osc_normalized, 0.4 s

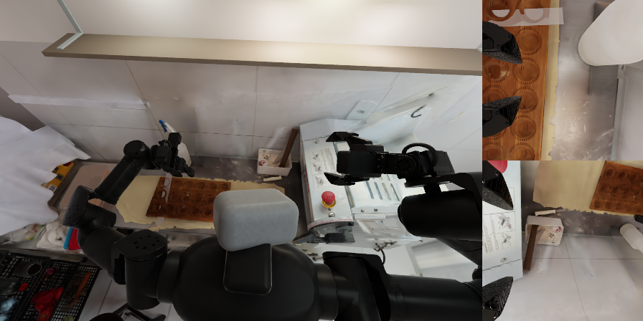R 347 -220 467, 58 35 -73, 77 3 63, 91. L 436 322 123, 20 -7 -98, 4 -100 8, 47. Camera -18 10 942, 57 5 -82, 8 -100 0

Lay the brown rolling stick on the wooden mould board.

[0.000, 0.000, 0.000, 0.000, 0.000, 0.000, -1.00, 0.222, -0.649, 0.122, -0.044, -0.243, -0.149, -0.03]
